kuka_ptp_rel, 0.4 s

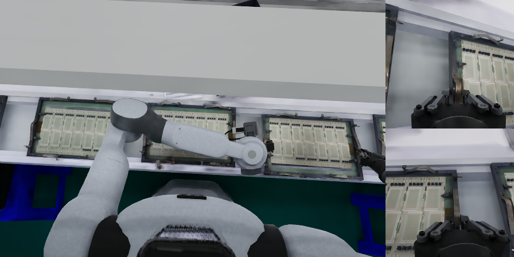R joints -34 -19 -51 95 93 -1 -17, 314 -626 80, 58 -1 -82, -1 -100 1, 11. L joints -1 -91 66 -98 -137 -19 -69, 314 -274 74, 27 -41 -87, 4 -90 44, 21. Camera 123 -2 1022, 25 1 -97, 5 -100 0

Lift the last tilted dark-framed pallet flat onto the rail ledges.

R: PTP_REL {A1 0.34, A2 1.94, A3 1.30, A4 -2.01, A5 -0.29, A6 -1.09, A7 -0.56}
R: GRIP(0.0)
L: PTP_REL {A1 -0.24, A2 0.33, A3 -0.64, A4 2.00, A5 -0.62, A6 2.16, A7 1.27}
L: GRIP(0.0)
